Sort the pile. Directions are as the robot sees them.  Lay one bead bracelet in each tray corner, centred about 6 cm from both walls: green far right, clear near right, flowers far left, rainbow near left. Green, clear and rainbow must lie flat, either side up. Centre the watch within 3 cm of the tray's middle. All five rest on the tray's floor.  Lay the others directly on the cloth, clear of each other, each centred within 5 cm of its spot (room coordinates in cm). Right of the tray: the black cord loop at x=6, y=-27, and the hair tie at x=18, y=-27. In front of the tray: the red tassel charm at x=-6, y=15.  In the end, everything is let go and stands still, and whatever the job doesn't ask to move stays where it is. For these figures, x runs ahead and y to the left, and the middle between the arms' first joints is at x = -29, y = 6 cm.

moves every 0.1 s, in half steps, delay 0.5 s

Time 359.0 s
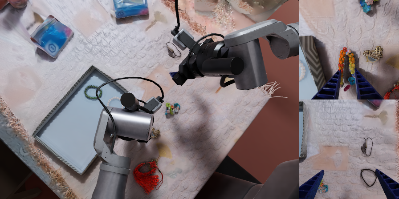C578 R524680321460584535565500576103e612609312 L489709270510599509571499429028e477630202

L496496501
L496496501
L496498501
L496498501
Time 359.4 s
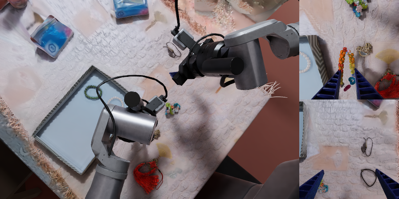C578 R524680321460584535565500576103e612609312 L491701269510599509570499429028e473627201

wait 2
L480498494500488500490
L461498487500476500490
L430500475500460500490
L408500469500446500490
L391500464500438502490
L389500465500434500490
L387500463500434500490
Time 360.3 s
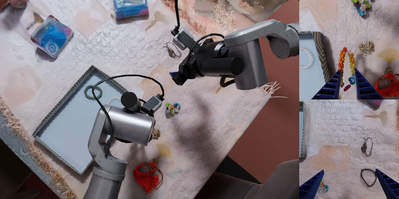C578 R524680321460584535565500576103e612609312 L488700268509599510575500434028e472626199

L385498464502434500490
L389508463500436500490
L391516464500436500490
L424542474500454500490
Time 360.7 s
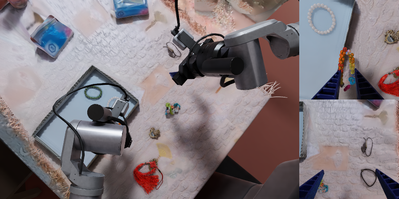C578 R524680321460584535565500576103e612609312 L468700262504599513595500468028e467626191

L450564483500472500490
L486564493500488498490
L497550495
L502530498498502500518
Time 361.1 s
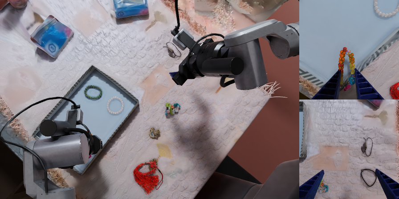C578 R524680321460584535565500576103e612609312 L445700255498599514599500516028e464624186

L504514497498502500518
L502506500500500500515
L502504502
L502504502
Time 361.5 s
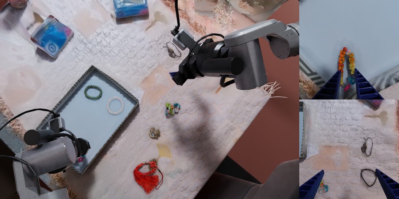C578 R524680321460584535565500576103e612609312 L436711252496599514594500533028e465626188

L502502502
L502502502
hold
L502478502
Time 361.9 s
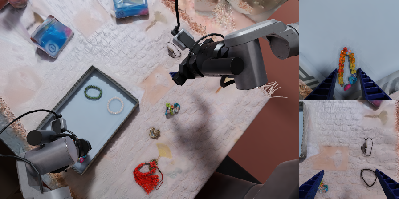C578 R524680321460584535565500576103e612609312 L436713252496599513594500533045e466627189

L502456500
L527432505502518500500
L556420513506536499500
L592452523510556498500
L611486523512570498500
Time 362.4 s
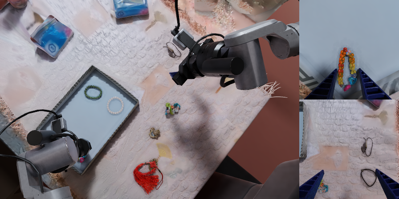C578 R524680321460584535565500576103e612609312 L436712252496599513594500533045e466626188

L624502520511574496506
L620500521511572496506
L623500523509572496505
L625500524509572494500
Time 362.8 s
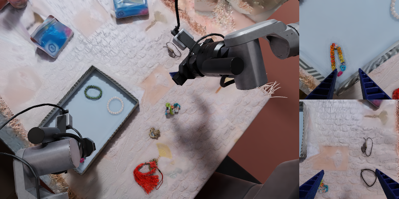C578 R524680321460584535565500576103e612609312 L444700254499599516599498516045e463625184

L621498525511572496500
L617498524511570496500
L600508519509558496500
L581518519507546496500
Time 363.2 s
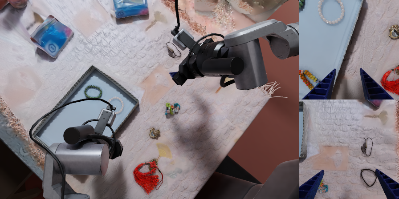C578 R524680321460584535565500576103e612609312 L469699258512597521593497463050e464628182

L547526509502526500500
L519530504500508500500
L500520500
L500508498
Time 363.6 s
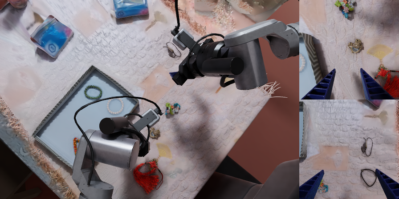C578 R524680321460584535565500576103e612609312 L494699263526595519562499422052e468630187

hold
hold
L500504500500512500500
L500508502500524500500
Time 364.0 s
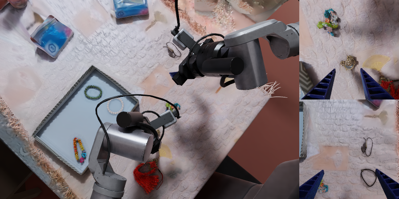C578 R524680321460584535565500576103e612609312 L502704266530594517549500413052e471632191

L501520504500532500500
L501532504500536500500
L502540502498520500500
L502540500e497484517
L498526498
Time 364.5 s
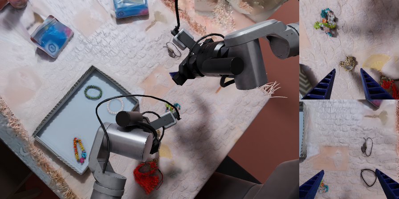C578 R524680321460584535565500576103e612609312 L503705265531594515543500410052e472632192

L491514498
L494504499500500502460
L495502497500500502460
L495502497500500500461
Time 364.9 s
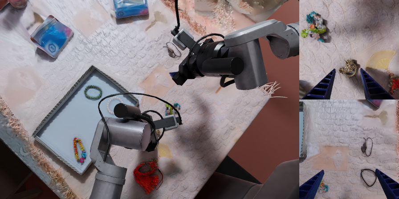C578 R524680321460584535565500576103e612609312 L504711266534594509526500403052e474631197

L497502496500500500465
L495502497498500500465
L495502497498500502465
L498484498
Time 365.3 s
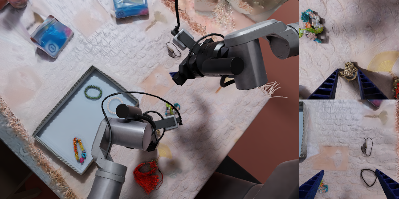C578 R524680321460584535565500576103e612609312 L504714266533594509526500403036e473628199

L500466498
L498444502
L501434504
L501446506
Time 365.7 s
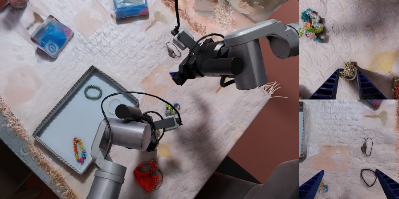C578 R524680321460584535565500576103e612609312 L504714266533594509526500403036e472628198

L503462505
L501480504
L501490504
L500496502
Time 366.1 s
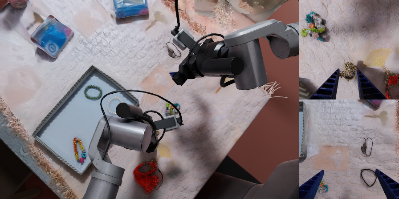C578 R524680321460584535565500576103e612609312 L503707265532594508526500403036e470625198

L500496502
L500496502
L500496502
hold
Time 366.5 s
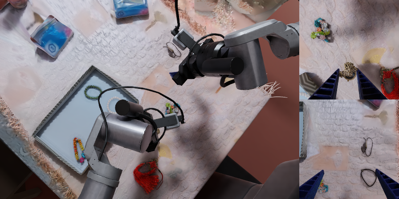C578 R524680321460584535565500576103e612609312 L503701266532594509525500403036e468622198

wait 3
L482500503500486500490
L465500507500474500490
L436500515500456500490
L416500519500442500490
L398500520502434500490
L398500522502432500490
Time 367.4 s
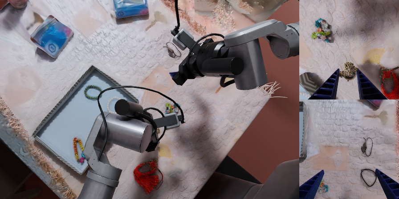C578 R524680321460584535565500576103e612609312 L502700266532594510529500404036e467622197

L396500523500432500490
L396500523500432500490
L392500521500430500490
L394498521500430500490
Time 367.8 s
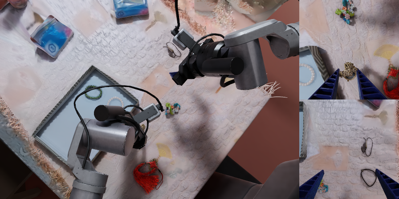C578 R524680321460584535565500576103e612609312 L488700270527594520559500419036e465621194

L396502523500432500490
L401510524500434500490
L424538519500450502490
L452564514500468502490
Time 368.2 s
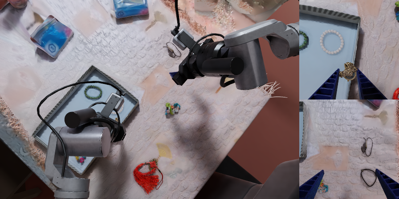C578 R524680321460584535565500576103e612609312 L464700275512594532594500465036e464620192

L480566504498484498490
L491552498
L498526500500498500518
L500512500500500500518
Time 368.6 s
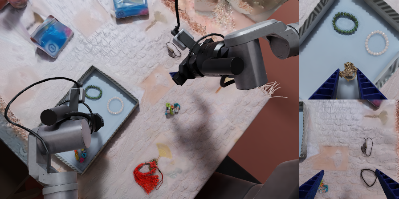C578 R524680321460584535565500576103e612609312 L444702279496594535600500510036e467620197

L502506500500500500515
L504502501
L502502502
hold
